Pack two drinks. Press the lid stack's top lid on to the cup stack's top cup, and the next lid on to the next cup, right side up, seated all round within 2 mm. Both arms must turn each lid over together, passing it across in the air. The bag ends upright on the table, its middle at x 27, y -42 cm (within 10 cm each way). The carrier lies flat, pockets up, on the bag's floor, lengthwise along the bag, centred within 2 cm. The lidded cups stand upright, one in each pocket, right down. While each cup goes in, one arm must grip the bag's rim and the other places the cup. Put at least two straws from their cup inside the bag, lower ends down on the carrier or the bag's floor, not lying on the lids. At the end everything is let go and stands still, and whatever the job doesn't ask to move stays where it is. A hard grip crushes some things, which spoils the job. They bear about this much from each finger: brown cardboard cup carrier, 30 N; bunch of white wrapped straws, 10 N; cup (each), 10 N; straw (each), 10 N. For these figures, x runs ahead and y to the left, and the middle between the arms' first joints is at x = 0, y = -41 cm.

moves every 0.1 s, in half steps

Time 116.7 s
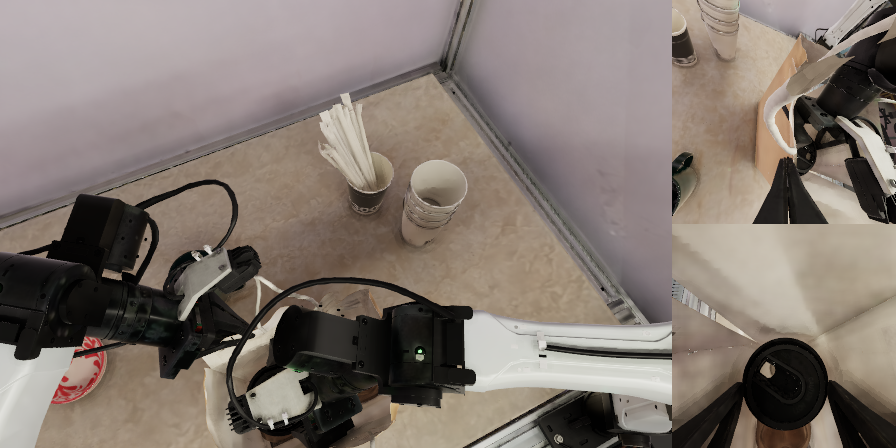C564 R482648262442580484461490592086 L473628277574567498537457417002

R498530499
R496532498
R498528499
R496528498502500496500
R496526498
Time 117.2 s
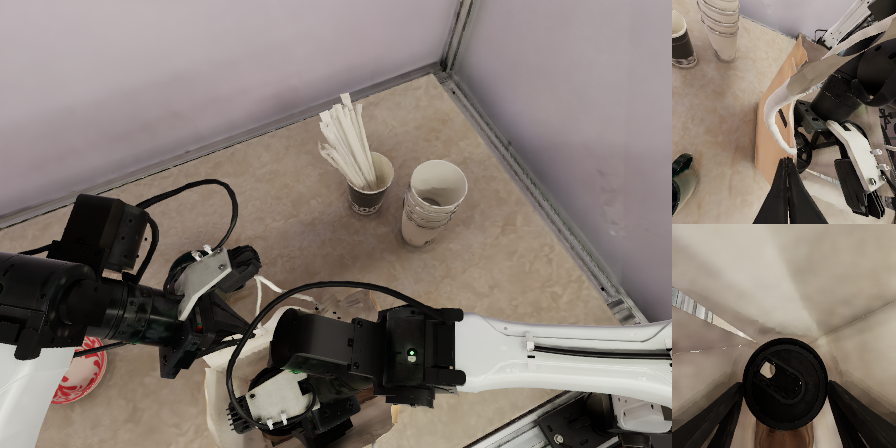C564 R482652262444581484461491592086 L474628277574567498536457417002

R496530498
R496526498
R498526499
R498528499503500497500
R499532497
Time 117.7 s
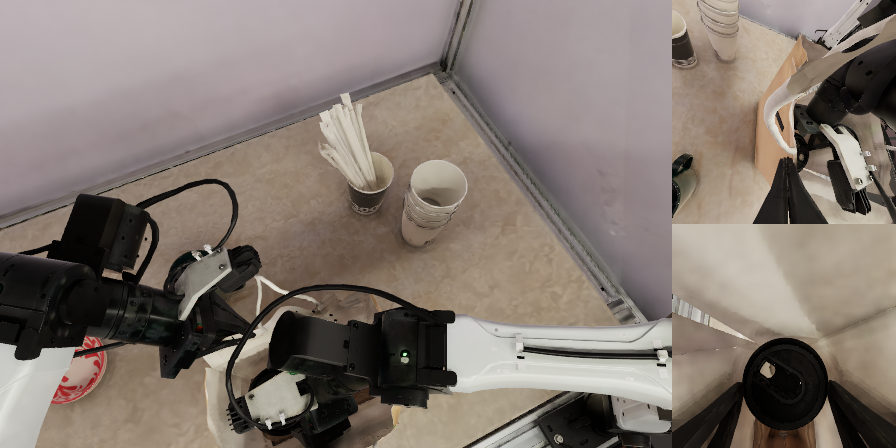C564 R481654262444581484461491592086 L474628277574567498536457417002

R499530497
R498530499
R498530499502502496500
R498532499
R500532500
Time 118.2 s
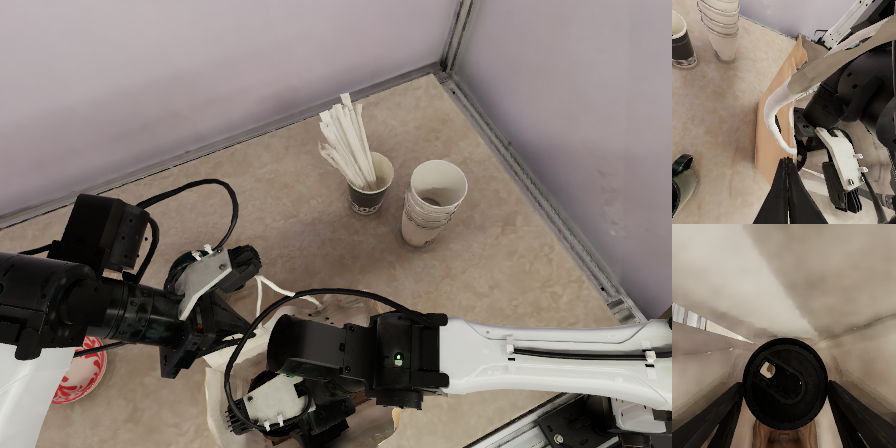C564 R481656262444582484460491591086 L474628277574567498536457417002

R502530501503502495500
R502530501503502495500
R502530501503502495500
R502530501503502495500
R502530501503502495500
R502530501503502495500
R503528499503502495500
R503528499503500495500
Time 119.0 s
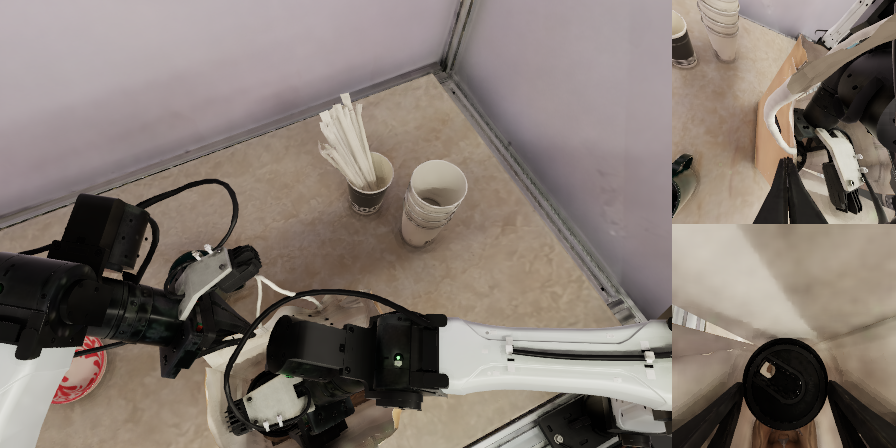C564 R480656261444581484460491591086 L474628277574567498536457417002

R502518501502500496500
R502506501501500498500
R502506501
R501506503
R501506503501500498514
R501506503501500498510
R501506503501500498508
R500506504
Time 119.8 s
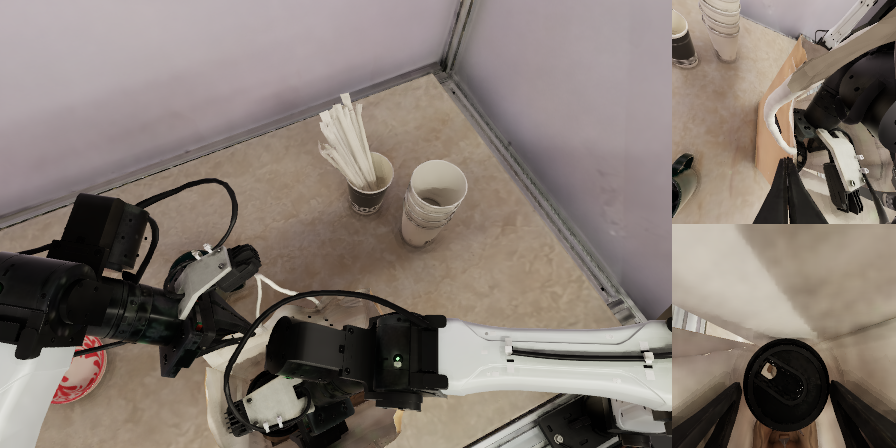C564 R480656261444581484460491591090 L474628277574567498537457417002

R500506504
R500506504
R502494505
R504484506
R506472507
R507458508499500502500
R509446509497500505500
R509432509495500511500
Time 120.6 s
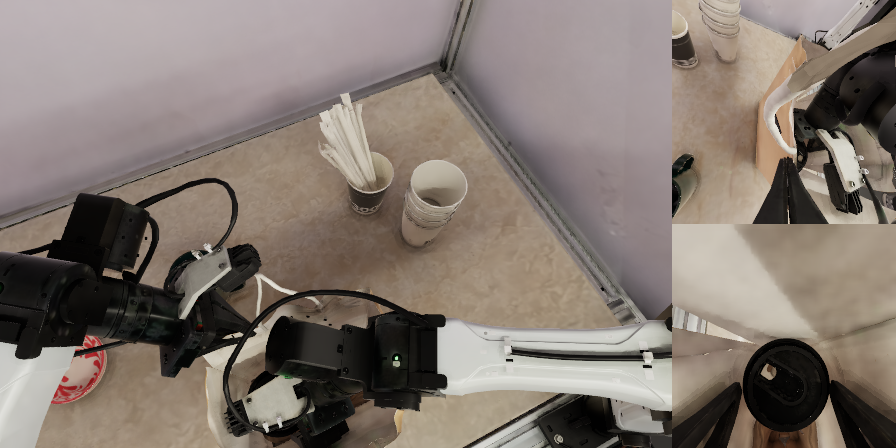C564 R481656261445582483460492591090 L474628277575567498536457417002

R509434509495500511500
R508434506495500511500
R508434506495500511500
R508434506495500511500
R508434506495500511500
R508434506495500511500
R506436505495500511500
R501444507499500513500 L496504500
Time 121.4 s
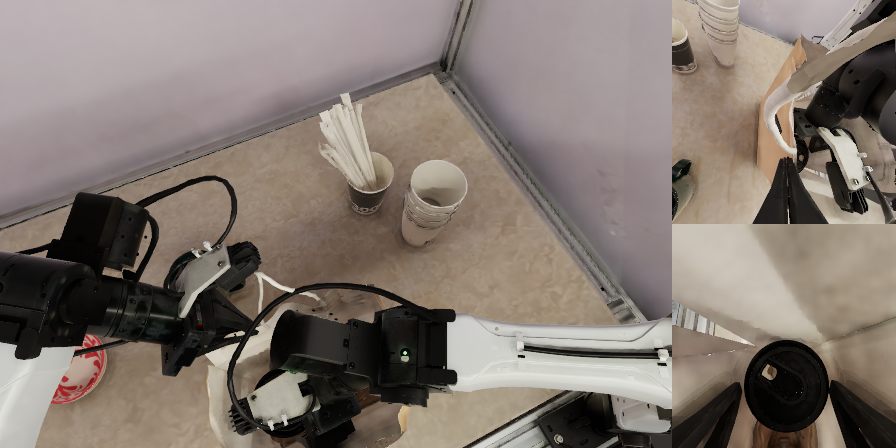C564 R483653261446582480460495591090 L475626278577564499534456417002

R494456508501500512500 L492510498498500508500
R488466508503502512500 L490516498498500510500
R483474508504502511500 L488520497497500512500
R484480506505502509500 L489524495495500511500
R484482506505502509500 L489524495493500510500
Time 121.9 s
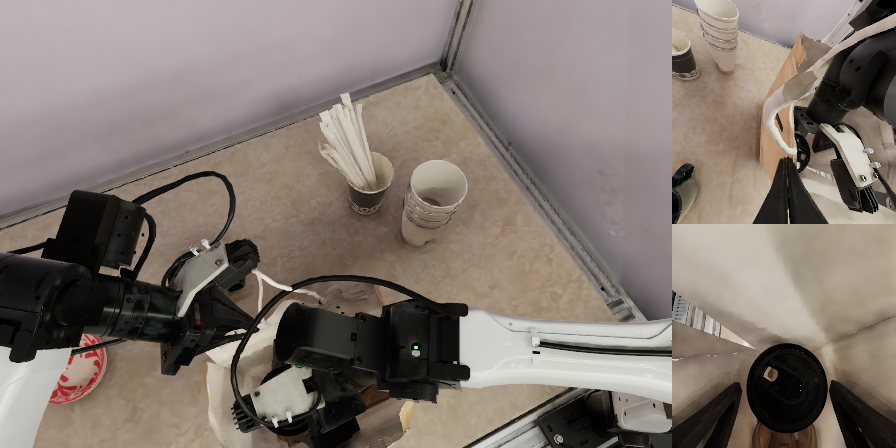C564 R484650261445581479460496591091 L475625278578563500534458416002

R484484506505502509500 L489524495493500510500
R487486505505500509500 L492520494491498509500
R487490505505500509500 L494518493490498507500
R489492504504500506500 L497514492489500504500
R497506501 L503504493493500497500
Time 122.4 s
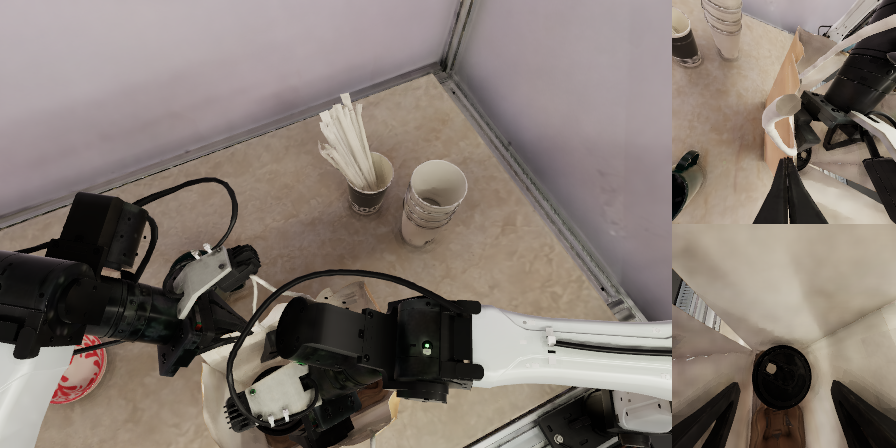C564 R481644262438576481460490591094 L473628278573569499537460416002

R505530498498500490500 L508496497496500494500
R508544497497500488500 L508496497496500494500
R508544497497500488500 L508496497496500494500
R508542497497500488500 L506496496496500494500
R508542497497500488500 L505496498496500494500
R508542497497500488500 L505496498496500494500
R508540497497500488500 L506496496496500494500
R510536498499500488500 L508496497496500494500
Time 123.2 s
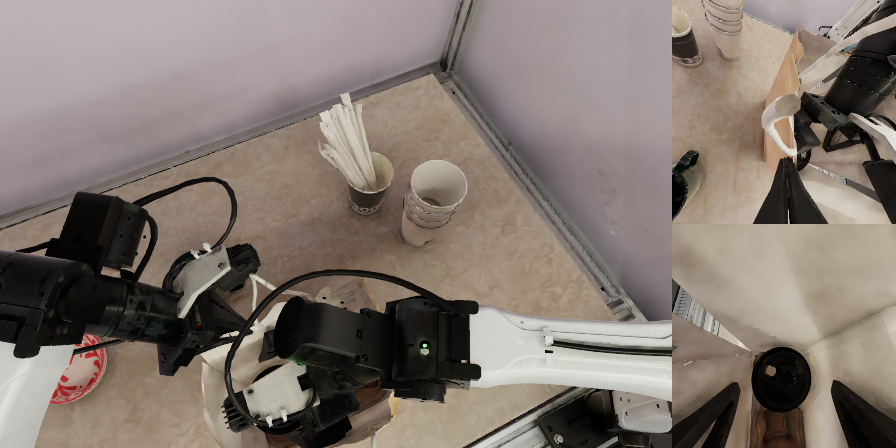C564 R480645262439577481460491591094 L473628278573568499538459417002

R510526498500500491500 L506496496498502495500
R510516498501500494500 L506496496
R509508500 L505496498
R509508500 L503496497
R507506499 L503496497
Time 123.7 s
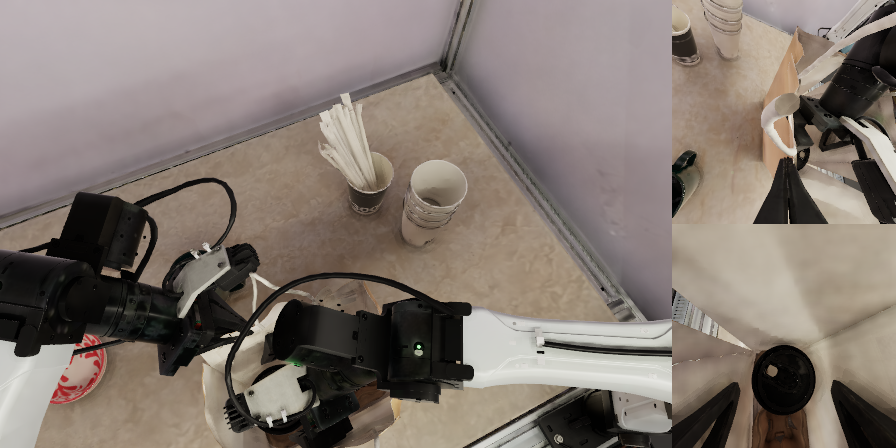C564 R481647261440578481460492591094 L473628278573568499538458418002

R507506499 L503496497
R506504501 L503496499
R506502501 L503496499
R504502502 L503496499
L502496501
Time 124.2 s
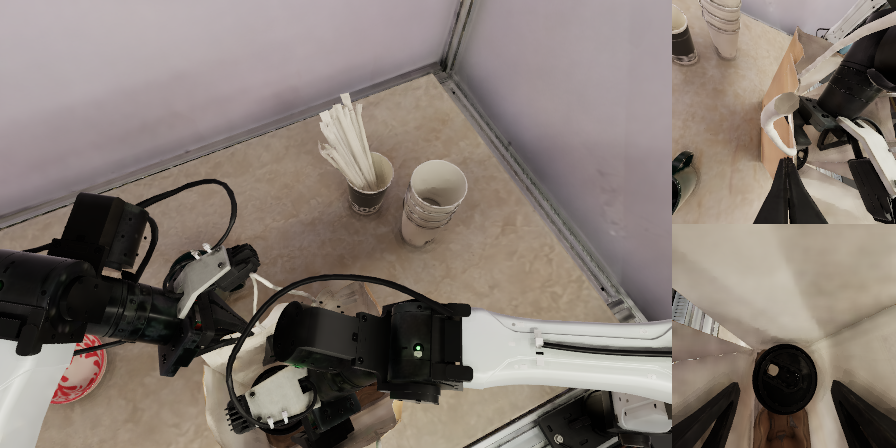C564 R481648261441578480459492591094 L473628277574567498537457418002

L502496501
L502496501
L502496501
L501496503
L501496503
R499490502500502500495 L501496503
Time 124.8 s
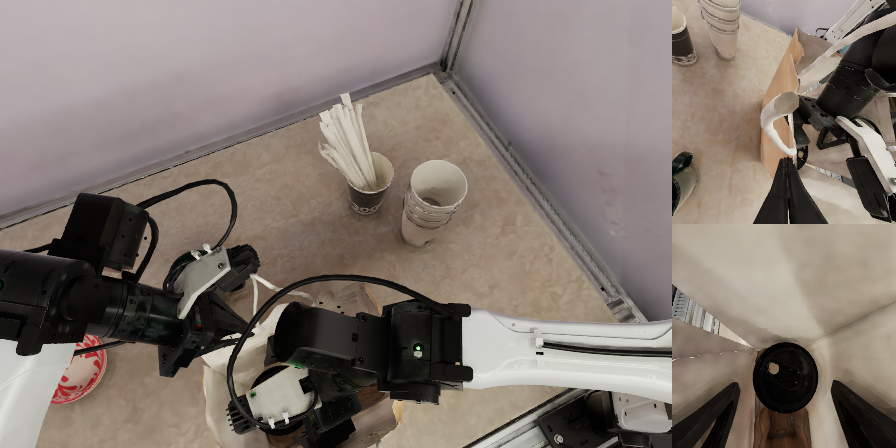C564 R482648261442579480459493591093 L473628277574567497537456418002

R499480502499502502495 L501496503
R499480502499502502493 L501496503
R496478500498500504493 L500496504
R493448501494500508493 L501496507
R493418501489498515493 L500498509
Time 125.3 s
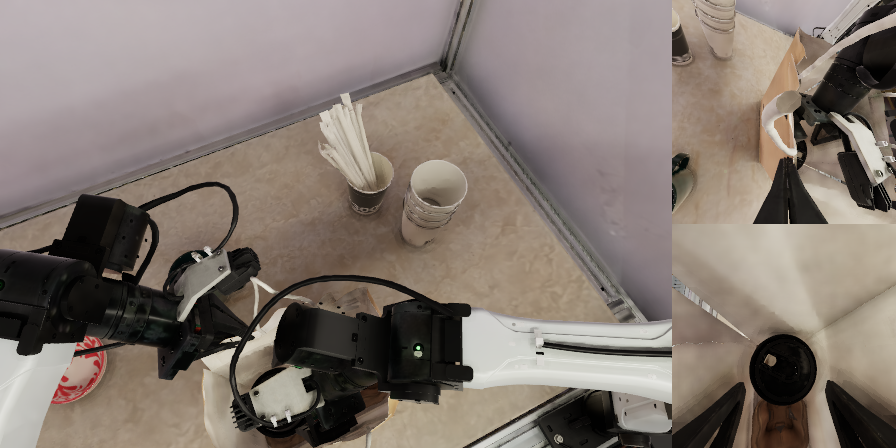C564 R483649262444581483460492592082 L473628276574567496535456417002

R494376504484498517493 L499498511
R495340506481498522493 L499498511
R493354501483496523493 L500498509
R511350501484494521493 L498500504
R536358499483492514493 L497500503
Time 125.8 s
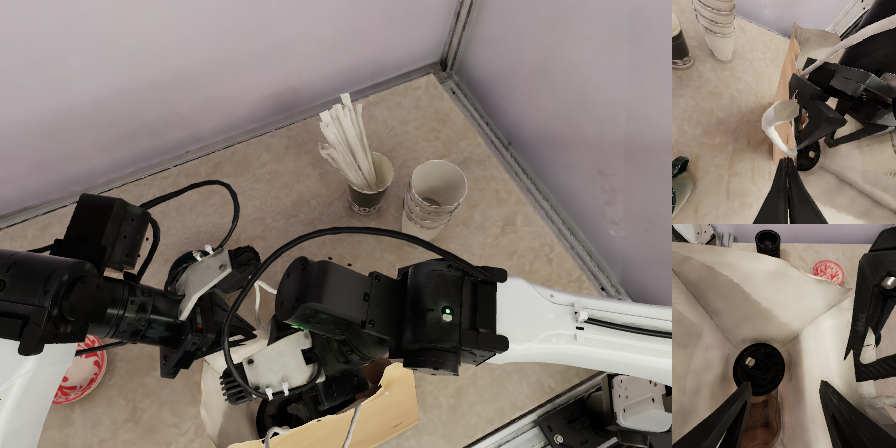C564 R484633266441579480463496593069 L475627277576565496533456417002

R563348507483492512493 L494502504
R549362509487494518493 L488508503498496508500
R566360524493496521493 L477522498493494515500
R578372536497500521493 L468534492486492520500
R569376536501502522493 L466538489485492522500
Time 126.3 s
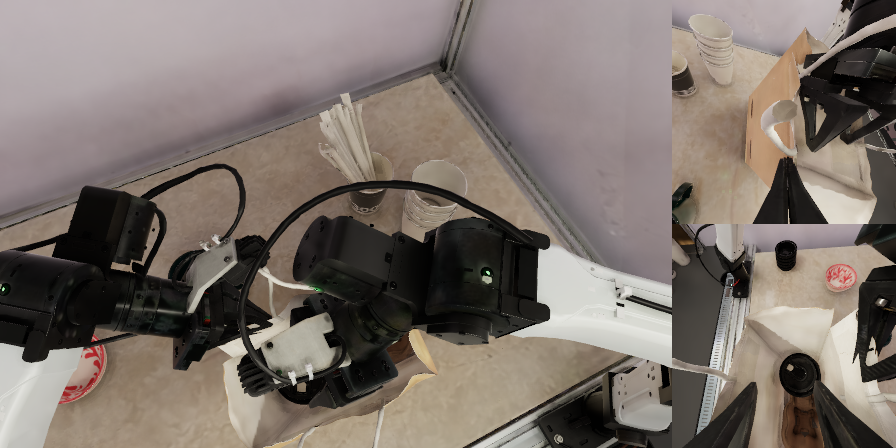C564 R490623265445577468456506590057 L480622279582558500528460413002

R578380545503506523493 L460542486482492525500
R571384542505512522493 L456544480480492524500
R581380548505514522493 L455544477479492526500
R575386548508518521493 L450546475477492527500
R584388552509518519493 L447550471474492528500
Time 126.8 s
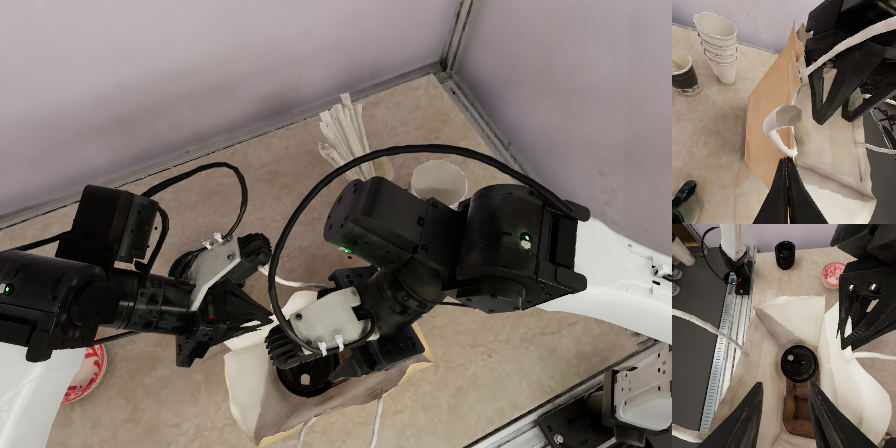C564 R498618273443577471460505591045 L479624280580560501531461413002

R562396528507510523493 L458536476480494519500
R540428494501496518493 L473532477484496517500
R527450490498492514493 L484528477486498516500
R524454491497492516493 L490526478486500516500
R524448491498492519493 L493526481487500514500
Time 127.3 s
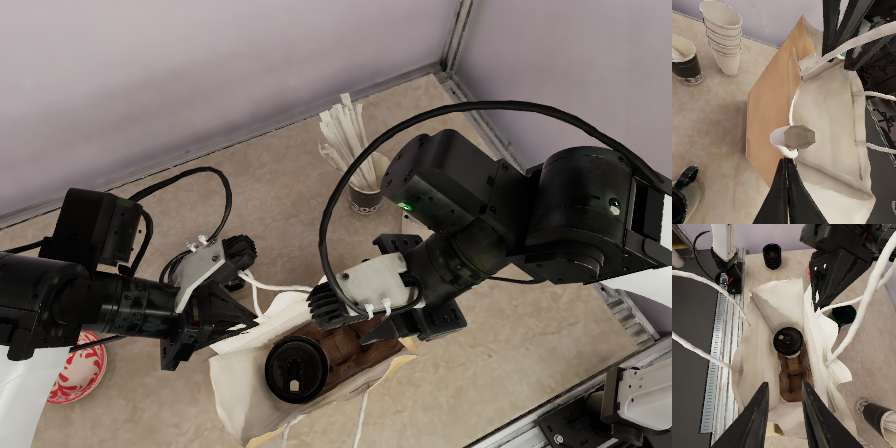C564 R505613278441577476464502593033 L475624279579561501533459415002

R524446487497490521494 L492526483487500514500
R526448481495490520500 L493526486489500515500
R524452480494490517500 L493526486490500513500
R521456479494490517500 L493526486490500513500
R515456476494490517500 L495526487490500513500
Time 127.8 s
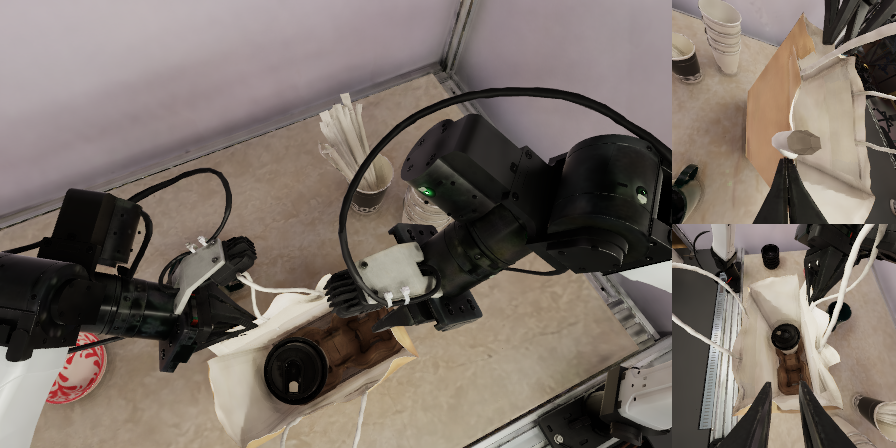C564 R508611280440576477465501594029 L475624279579562501533459415002

R510456474494490517500 L495526487490500513500
R508456473494490517500 L495526487490500513500
R505456474494490517500 L492526488490500513500
R505456474494490517500 L492526488490500513500
R505458476494490517500 L492526488490500513500
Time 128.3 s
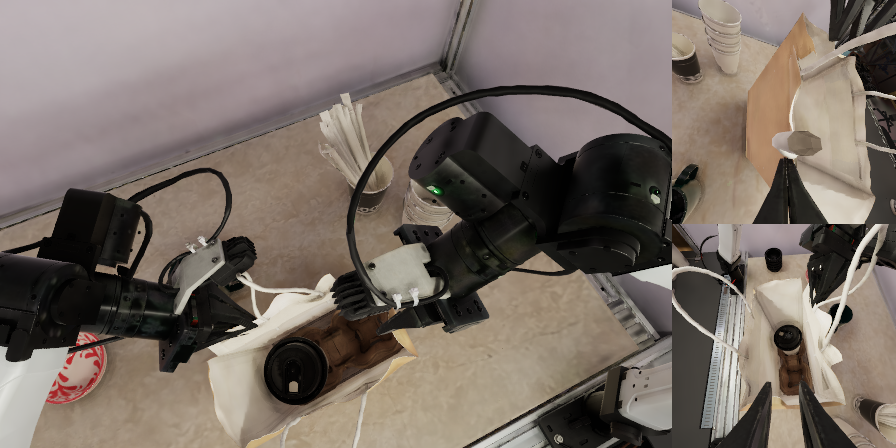C564 R509609278438575475463501593029 L475624279578562501533459415002

R504466482496492514500 L492526488488500512500
R498480490498496510500 L492526488488500512500
R494492499 L495526487488500512500
R492498503 L497524488487500509500
R493500506 L497524488488500508500
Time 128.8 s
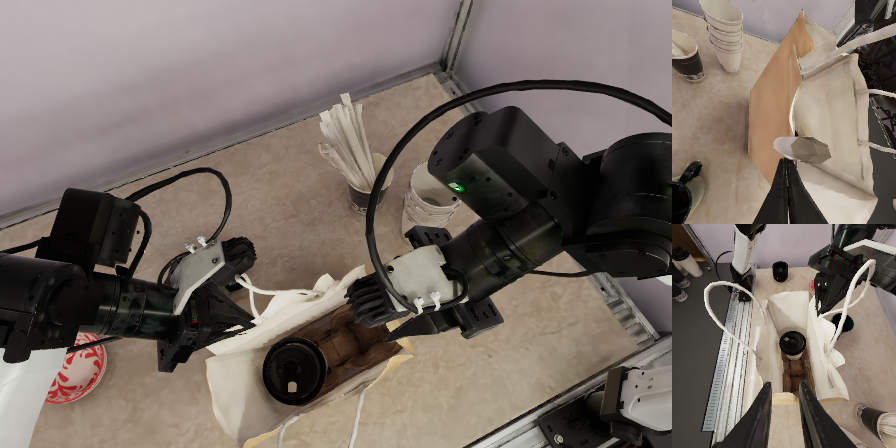C564 R510605276435571471460501592029 L474625279577564502534461415002

R493502506 L495524487486500507500
R496502505 L498522486486500507500
R496504505 L498522486486500507500
R498504504 L498522486486500507500
R498506504 L498522486486500507500
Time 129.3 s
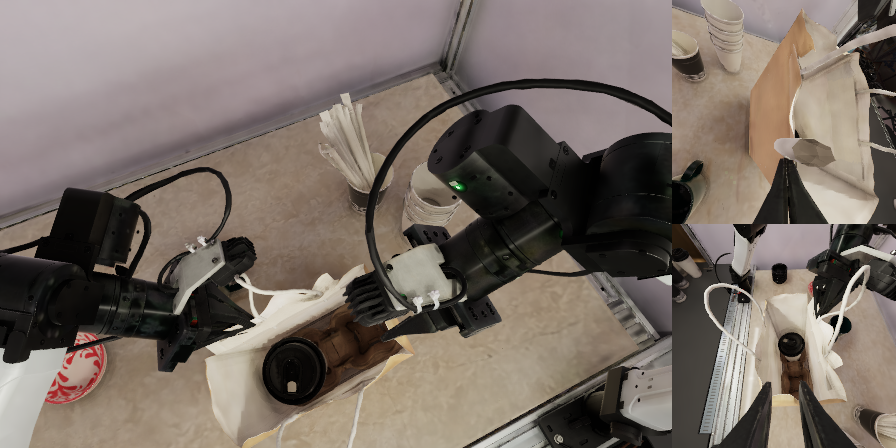C564 R509605276435570472460500592029 L474625279577564502535461415002

R499506502 L498522486486500507500
R499506502 L498522486487500505500
R499506502 L498522486485500504500
R499506502 L498522486485500504500
R499506502 L498522486485500504500
R501506503 L498522486487500505500
R501506503 L498522486485500504500
R499504502 L498522486485500504500
R499504502 L498522486485500504500
R516502508 L500508485492500507500
R533500515 L502496486499500513500
R548498520 L506486477505500518500
R559492516 L516476465509502519500
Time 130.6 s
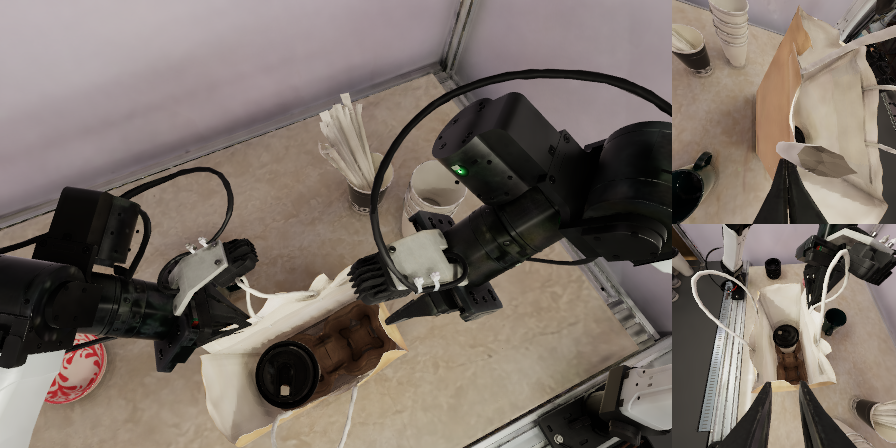C564 R512607281435572475464500593029 L473625280571570504538467414002

R550484497499492502500 L529472452508504517500
R537480482498490504500 L532470440510502518500
R525482474498488504500 L532472435510502516500
R517486477497490503500 L529476443512498517500
R515486478498490504500 L521480472513498510500
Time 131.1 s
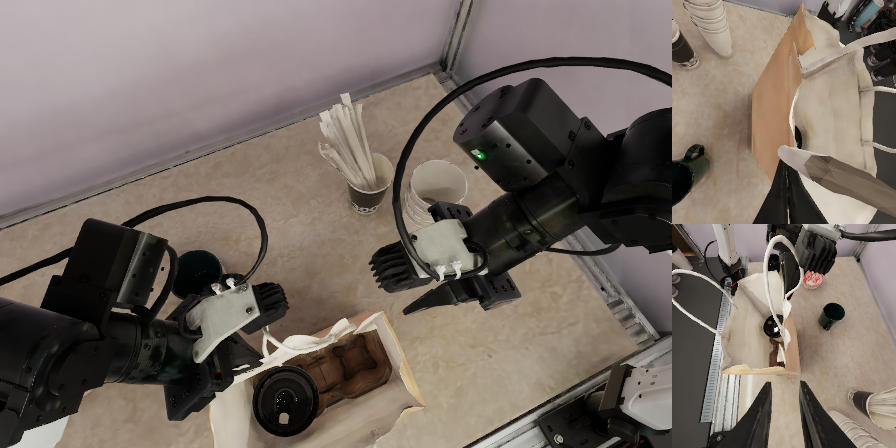C564 R516606283436573475464500593029 L477623268562578503538474411002

R513484477498492504500 L522484486515496507500
R511484481498492504500 L519484493514494504500
R510484487498496504500 L521484488514496504500
R506488492 L518484489512496503500
R501490498 L518484490510496502500
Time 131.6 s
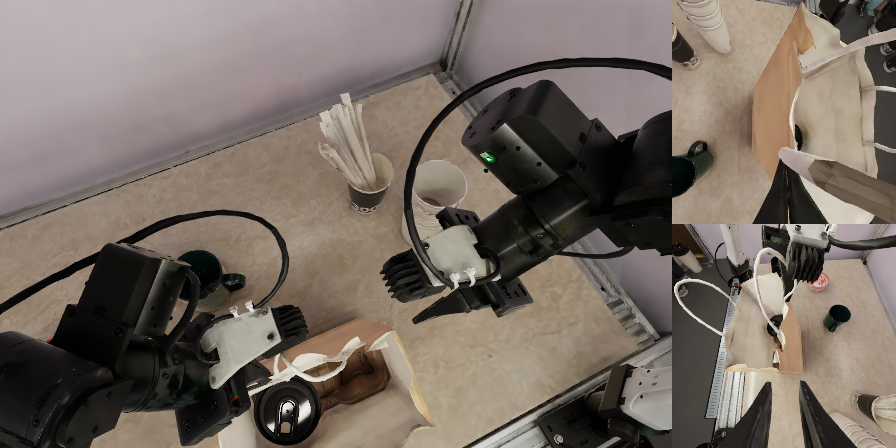C564 R518605280436572472461502592029 L480623264555583507540482410002

R497492501 L515484491508496502500
R497496503 L513484491508496502500
R497498503 L516484485508498502500
R498500504 L515484483508496502500
R497502503 L512484488507496499500
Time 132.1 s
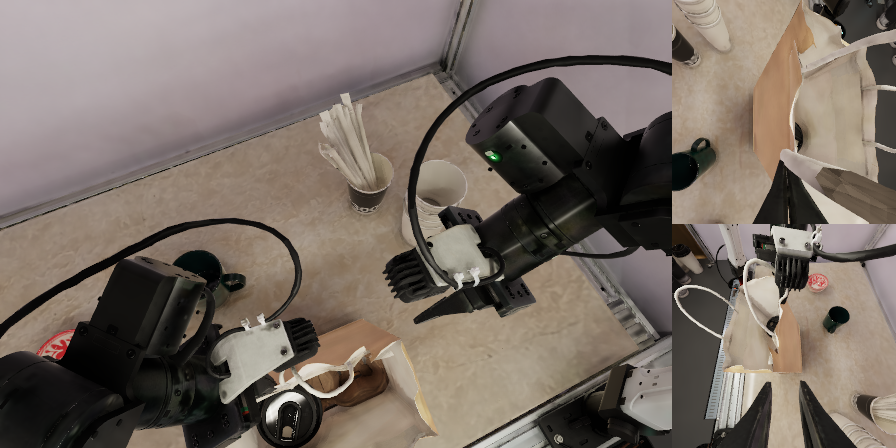C564 R518604280436571472461501592029 L481623261551585509540486410002

R498500504 L510484493506496496500
L508484502505496494500
L507484503505496494500
L508484502505496494500
L508484502505496494500
L508484502505496494500
L508484502503496493500
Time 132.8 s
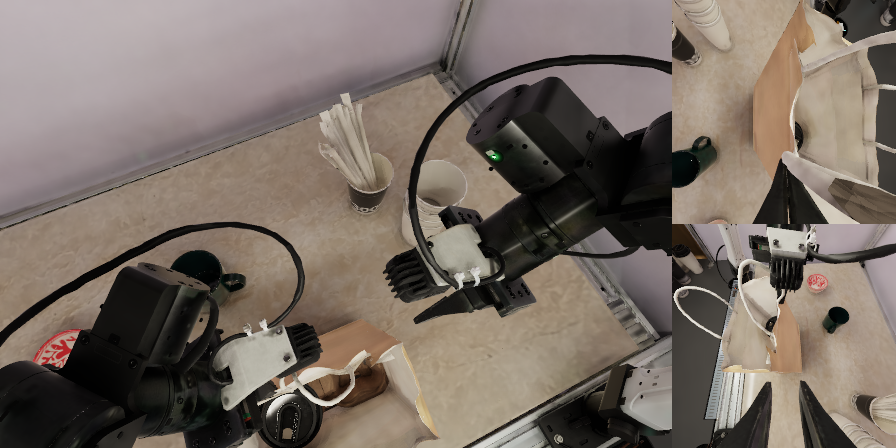C564 R518604280435571472461501592029 L481623261550586510541487410002

L510484502503496493500
L510486502503498493500
L512486503505500494500
L513484501506502492500
L512486503506504492500
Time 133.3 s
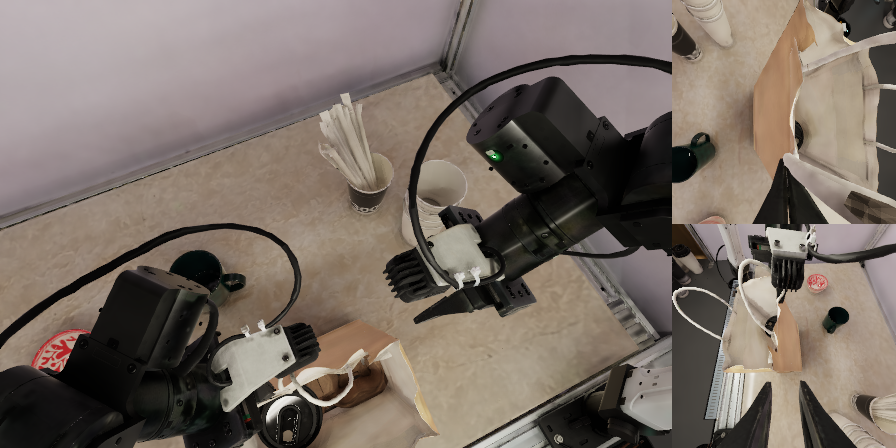C564 R518604280435571472461501592029 L481623260549587511543487411002

L510488502505504494500
L509488504505504494500
L509488504505504494500
L509488504505502494500
L509488504505502494500
L507488503505502494500
L507488503505502494500
L507488503504502495500
L507488503503502495500
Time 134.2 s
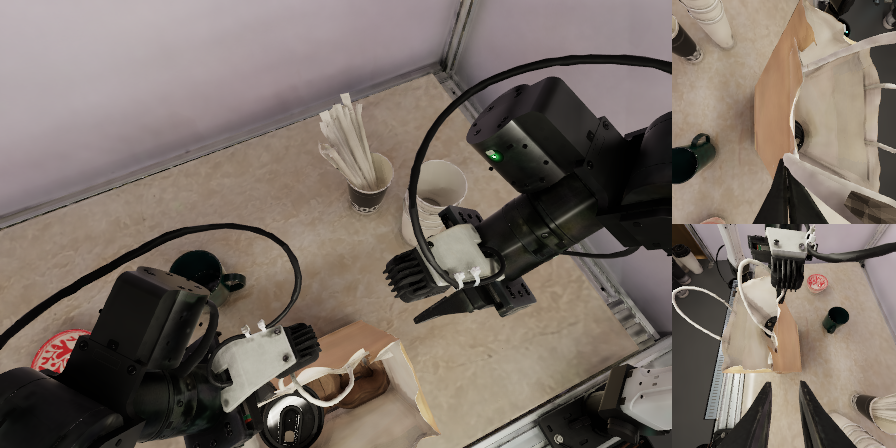C564 R518604280435571472461501592029 L481623261549586511543487411002

L505490503
L505490503
L503490503
L501492503
L501494503
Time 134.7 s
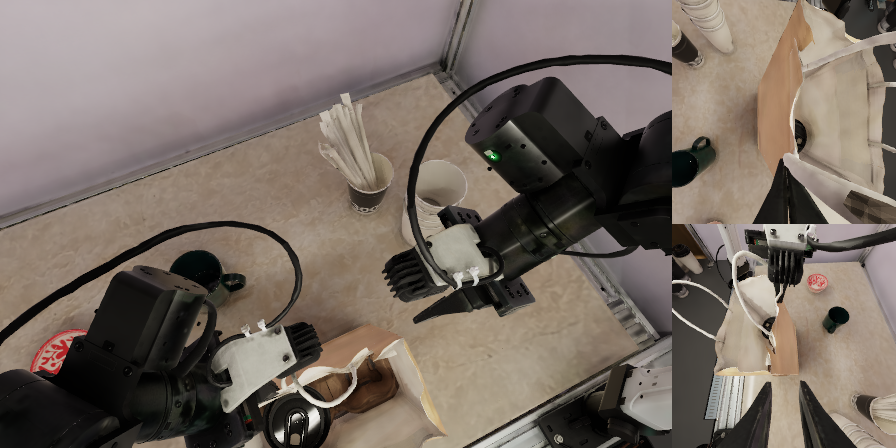C564 R518604280436571472461501592029 L482621261552585512542487410002

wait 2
L497504501
L497506501
L498506499
L498516495
L500524491498500504500
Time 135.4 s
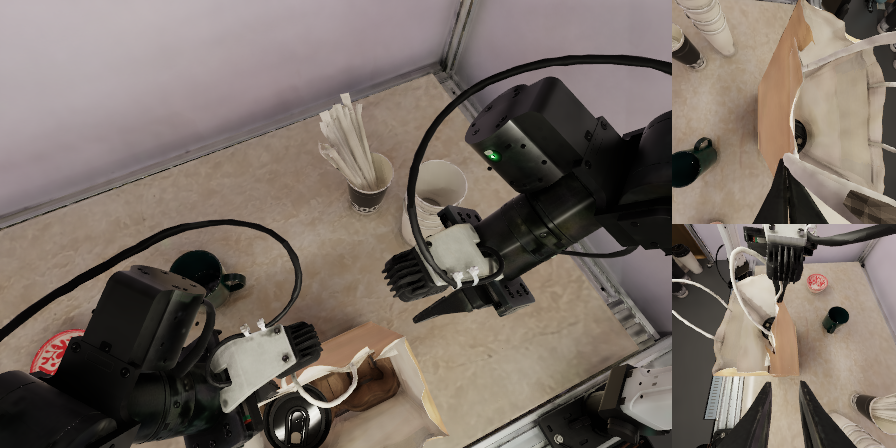C564 R518604280436571472461501592029 L482621261552585512542487410002

L494530499
L491524511500500504500
L484520526
L478524538
L475528550
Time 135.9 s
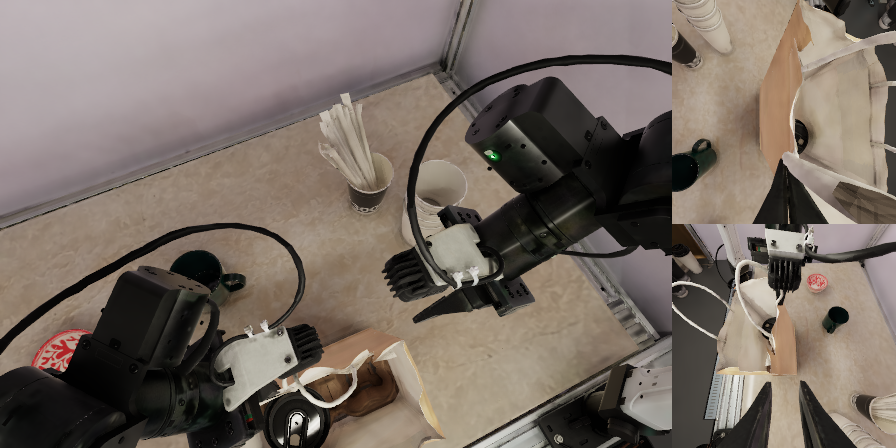C564 R518604280436571472461501592029 L481623262551585512540488409002

L471532559
L471534553
L473534545495500502500
L475534539493500501500
L474534537491500500500
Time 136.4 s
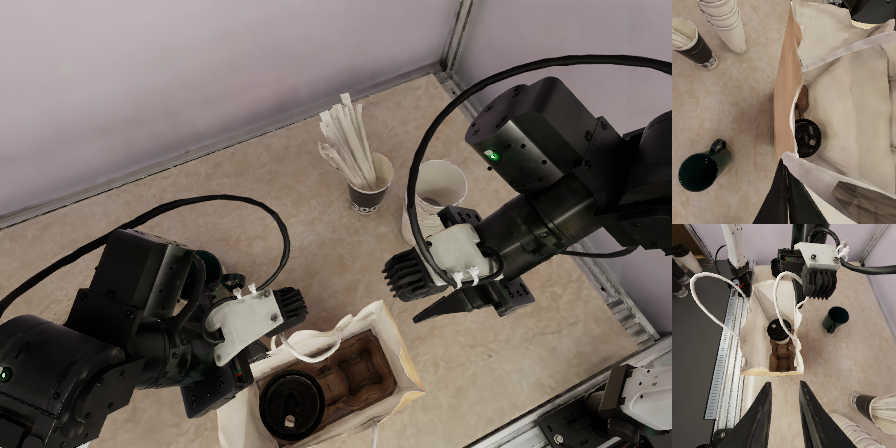C564 R518604280436571472461501592029 L477627272551585514541490409002

L479528526491500500500
L485524513491500500500
L491518500490500502537
L493516497492500503537
L492518498492498503526
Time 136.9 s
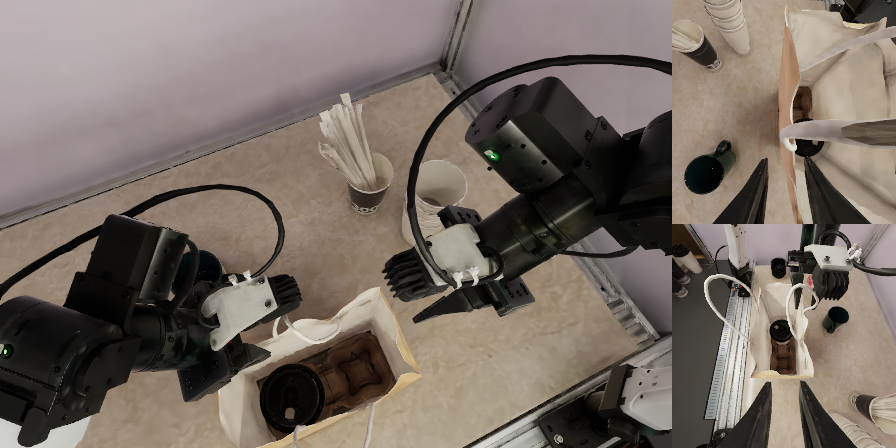C564 R518604280436571472461501592029 L476627275552584514541491409038

L490524498489498504500
L490524498489498504500
L492522498490498502500
L492514498495498502500
L495504497
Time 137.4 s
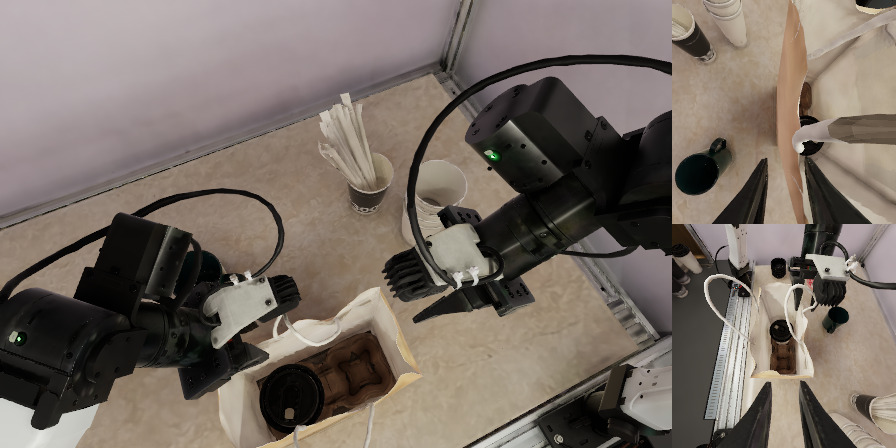C564 R518604280436571472461501592029 L475630275551586511541487410038

hold
L498496499503500499500
L496470498509500495500
L493444497513498491500
L486412496517498486500
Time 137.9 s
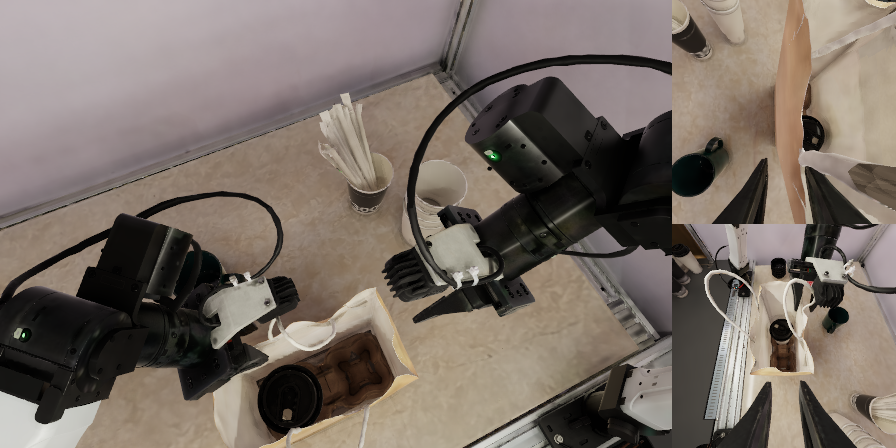C564 R518604280436571472461501592029 L475630275551585510542485410038

L481384493521498483500
L448374478525498470500
L418392462520498461500
L382430446515498452500
L369428451526498444500
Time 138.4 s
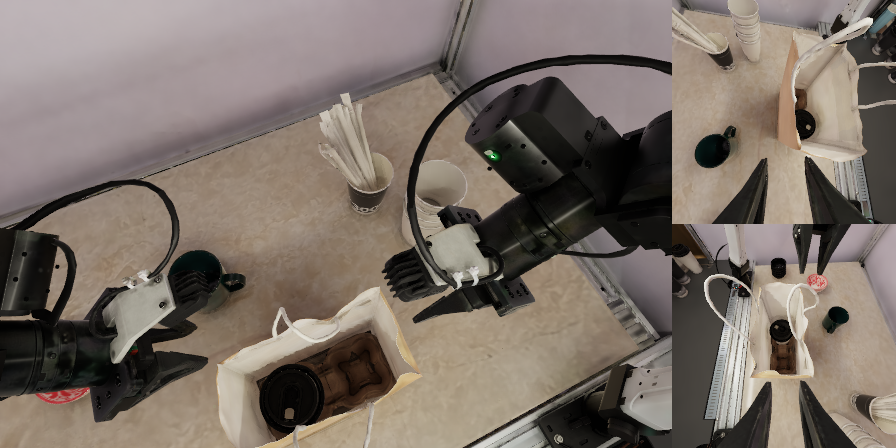C564 R518604280436571472461501592029 L458616270564574520546483413038

L375444438529498456500
L385460429528498469500
L404496412516496499540
L413524392503492521540
L422548378491488544540
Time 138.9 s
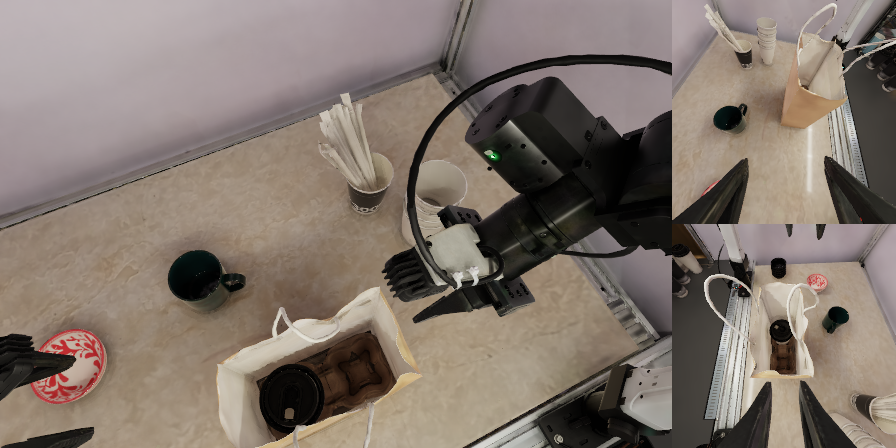C564 R518604280436571472461501592029 L433614256568565532554485417079

L416562371481484560518
L405580377473482569513
L393596383465482572500
L385612396458488571500
L381620405455492569500
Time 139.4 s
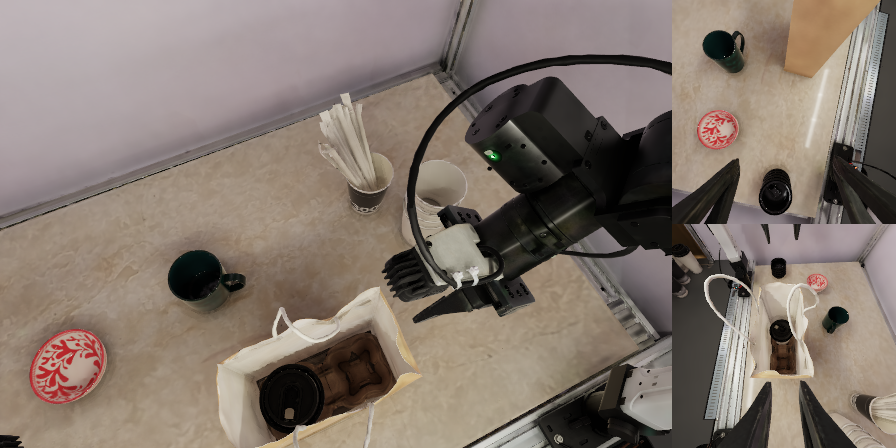C564 R518604280436571472461501592029 L418629234538589525566493425094

L377626419456500568500
L373626432458506567500
L378624448466510559500
L389622460471512553500
L416608477483510541500
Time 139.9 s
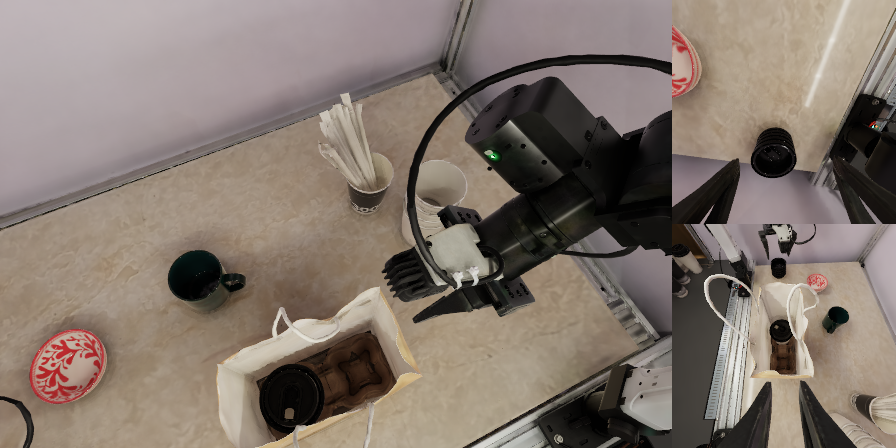C564 R518604280436571472461501592029 L401654221511599501566493425094

L438594491492508532500
L456556504499506522500
L465528508501504516500
L471506511500504513500
L480504504498502510500
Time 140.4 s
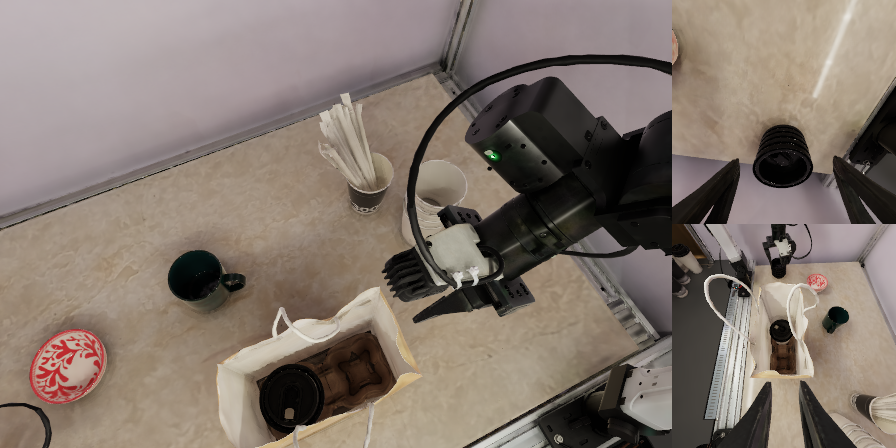C564 R518604280436571472461501592029 L396663221503600500564498423094

L485504500497502507500
L487502499497502507500
L490502498496502505500
L495502497
hold
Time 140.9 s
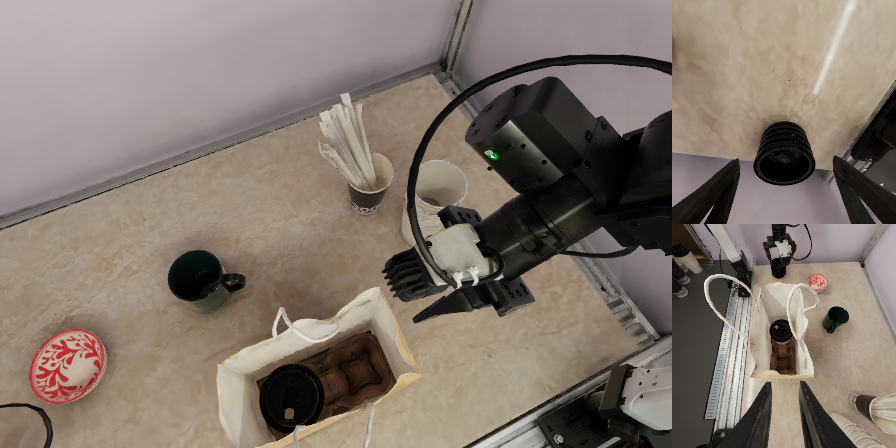C564 R518604280436571472461501592029 L394664220501600498564498423094

hold
L499496502
L501496503
L501496503
L501496503
L501496503
L501496503
L501496503
hold
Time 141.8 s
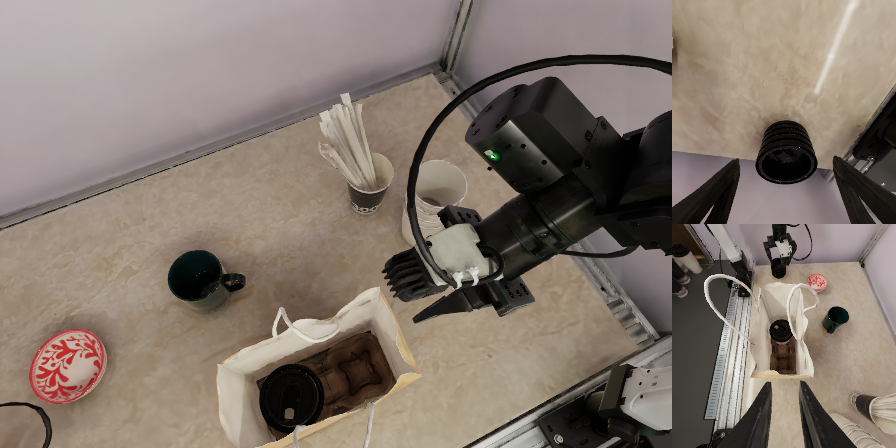C564 R518604280436571472461501592029 L394663221500600498564498423094

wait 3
L500514496
L496526494
L493534490
L494538489
L492534490
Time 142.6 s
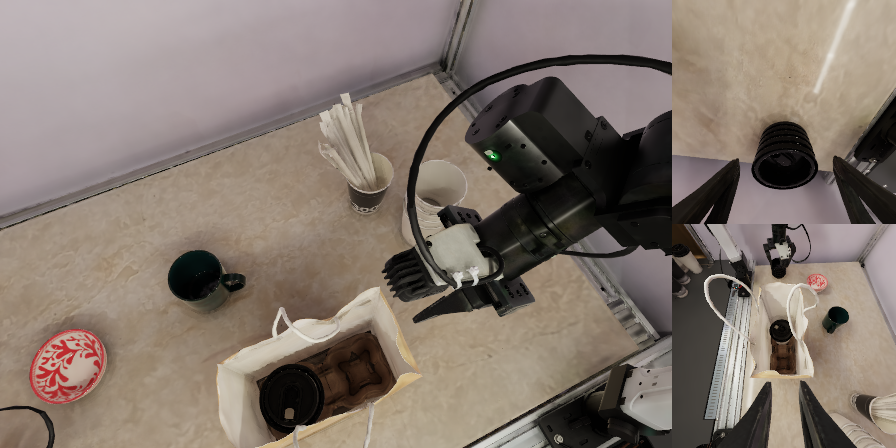C564 R518604280436571472461501592029 L394666220501600497563498423094

L492532494
L493532492
L493532492
L493534490
L495528491
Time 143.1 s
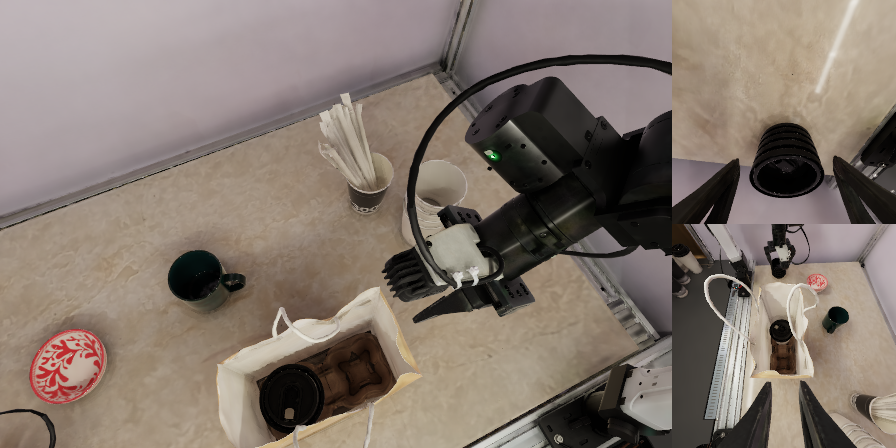C564 R518604280436571472461501592029 L392669219500600498563498423094

L497524492
L498518495
L501516494
L502516492
L502516492
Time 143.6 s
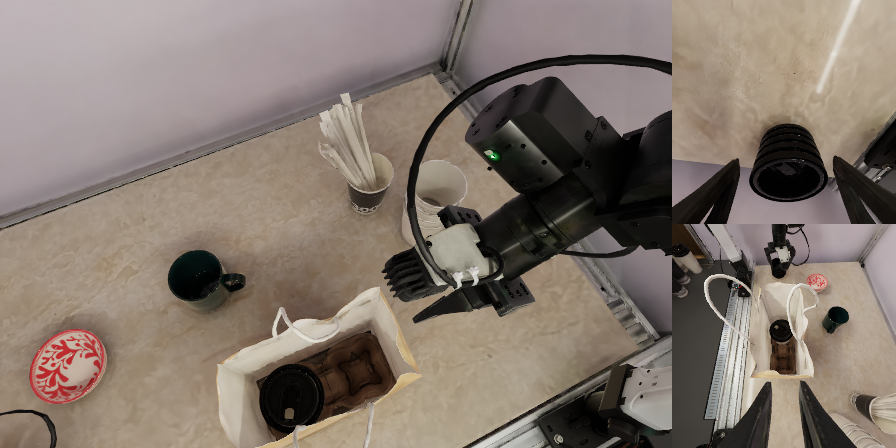C564 R518604280436571472461501592029 L392670219500600498563499422094

L502514492
L502508496
hold
hold
hold
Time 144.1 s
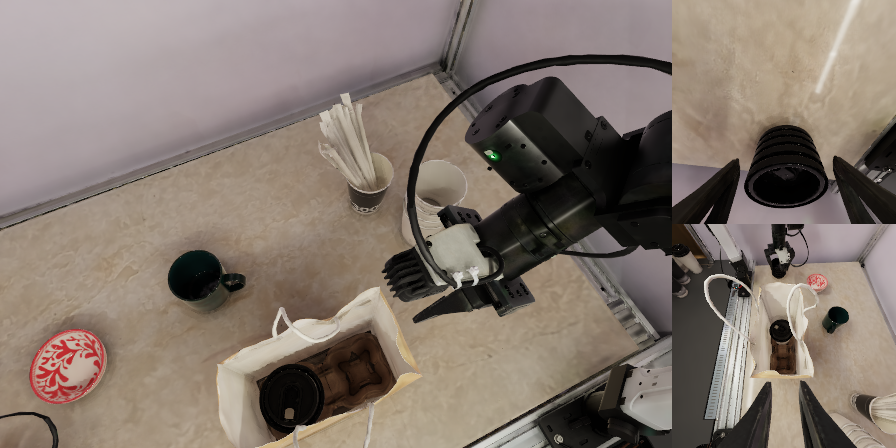C564 R518604280436571472461501592029 L392672219500600498564498423094

hold
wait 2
L493500492
L483500485
L483500485
L481500485
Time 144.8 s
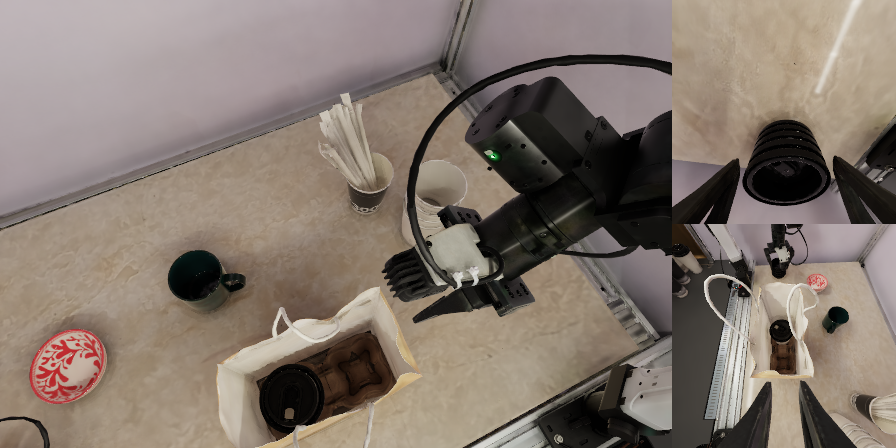C564 R518604280436571472461501592029 L390672217501600498565498424094

L484500486
L483502485
L487500490
L489500491
L488500492
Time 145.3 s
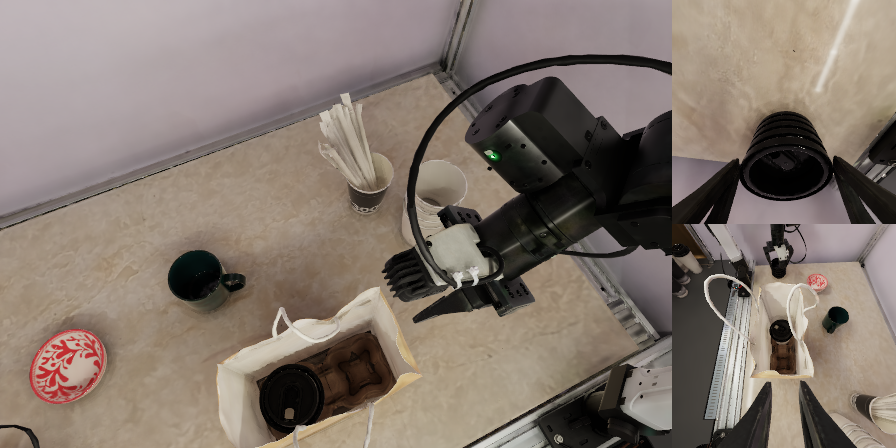C564 R518604280436571472461501592029 L387672215501600498564498423094

L485500489
L485500489
L490500493
L493500497
L496500500500502500495
